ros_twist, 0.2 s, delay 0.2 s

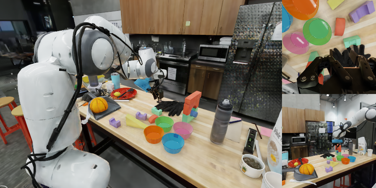R 619 -29 174, 20 -13 -97, 55 83 0, 50. Camera -128 -323 611, 78 44 -44, 47 -88 -4

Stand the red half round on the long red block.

twist: {linear: {x: -0.023, y: 0.048, z: -0.111}, angular: {x: -0.02, y: -0.03, z: -0.06}}
gripper: {position: 0.050}
